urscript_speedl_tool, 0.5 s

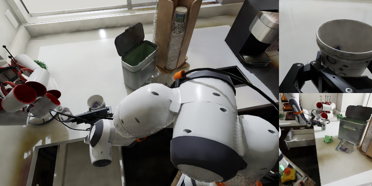R -237 711 432, -27 31 91, 96 0 28, 77. Camera 789, -1 81 59, 100 1 0

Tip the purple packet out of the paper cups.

speedl(in_tool([0.066, 0.000, -0.041, 0.00, 0.00, 0.00]), a=5)
rq_move(34)
